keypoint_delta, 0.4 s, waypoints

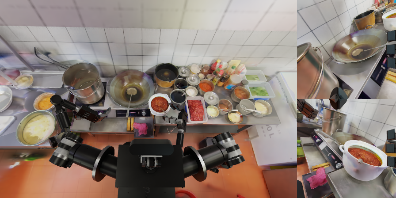R 174 1138 466, -87 44 22, -46 -55 -70, 114, tips -112 -40 144, -161 -174 131, -136 -195 131, -109 -214 123. L -421 1181 540, 0 38 92, 100 1 0, 114, tips -112 41 144, -161 174 130, -136 197 130, -109 216 122. Camera 1367, 2 88 47, 100 -2 0

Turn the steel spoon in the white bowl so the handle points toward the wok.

R497502497500500501500500501t500500500i501501500m500500500r500500500 L500500500500500500500500500t500500500i500500500m500499500r500499500
